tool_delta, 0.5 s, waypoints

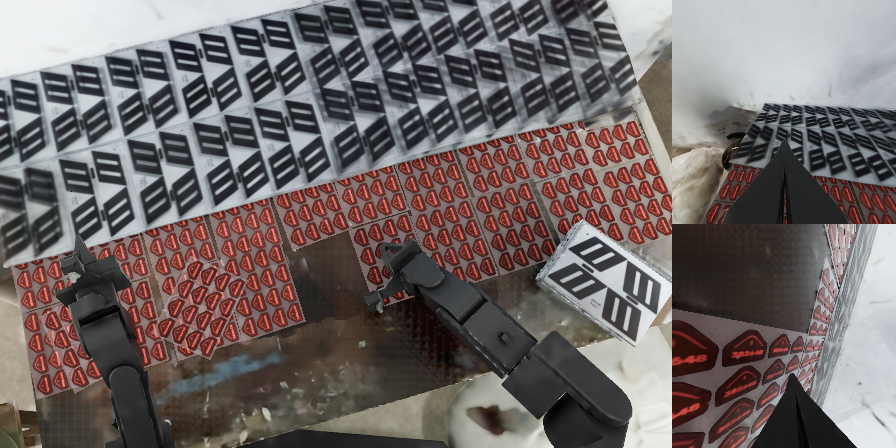R 94 1346 343, -49 63 60, -42 -78 46, 0. L -405 1122 294, -40 20 89, 91 2 41, 0. Camera 1373, 0 96 28, 100 0 0

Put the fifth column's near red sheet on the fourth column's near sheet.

R484510490496500500500 L507500498501502499500
